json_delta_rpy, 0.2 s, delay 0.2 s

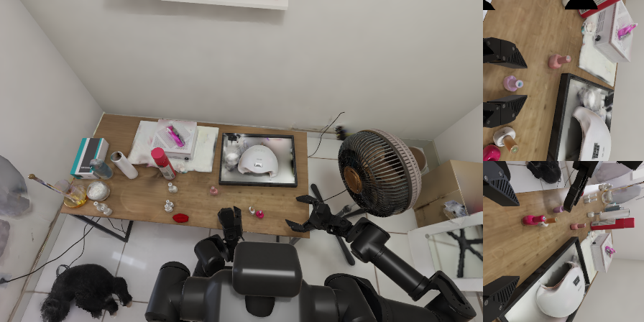R 356 -156 115, 38 74 -55, 89 -45 0, 108. L 346 111 75, 69 17 -70, 24 -97 0, 47. Camera 32 58 1183, 46 1 -89, 5 -100 2

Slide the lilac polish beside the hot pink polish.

{"left": {"position": {"x": 2.2, "y": -0.8, "z": -17.0}, "rotation": {"roll": -0.1, "pitch": -0.1, "yaw": 0.0}}}
